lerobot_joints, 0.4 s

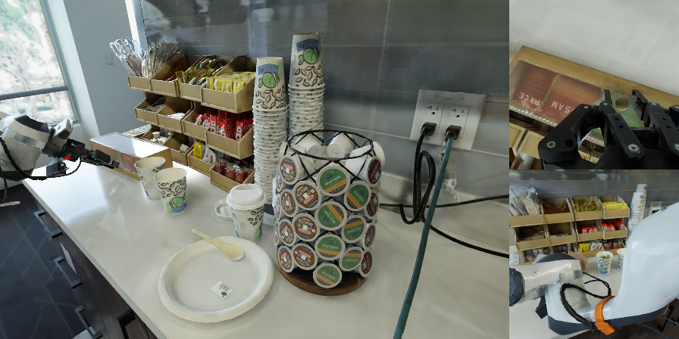R joints 44 70 -26 -53 -36 131 70, 805 316 39, 62 -47 -63, 33 88 -34, 34. Camera 38 -473 453, 86 29 -42, 30 -95 -4
{"j1.pos": 44.1, "j2.pos": 69.8, "j3.pos": -25.6, "j4.pos": -52.9, "j5.pos": -35.8, "j6.pos": 130.6, "j7.pos": 70.4, "grip.pos": 38}

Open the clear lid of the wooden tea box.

{"j1.pos": 44.0, "j2.pos": 69.9, "j3.pos": -25.5, "j4.pos": -52.8, "j5.pos": -35.6, "j6.pos": 130.4, "j7.pos": 70.0, "grip.pos": 0}
